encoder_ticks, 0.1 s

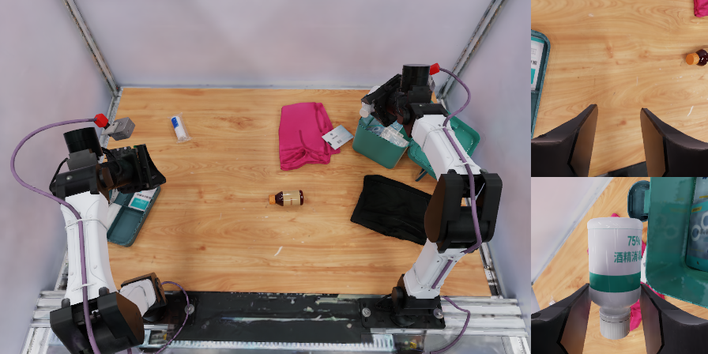R joints 1 103 86 -20 -5 53, 511 -252 201, 79 11 -61, -43 -61 -66, 44. L joints 19 61 62 -53 31 4, 261 301 221, 65 -32 -69, -7 -93 37, 42. Camera -170 18 979, 50 2 -87, 2 -100 -1
2062,3220,3025,1824,1988,2650,44,2263,2746,2748,1447,2401,2092,42

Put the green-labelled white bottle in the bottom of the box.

2033,3296,3156,1735,2007,2571,0,2307,2696,2723,1407,2351,2165,41
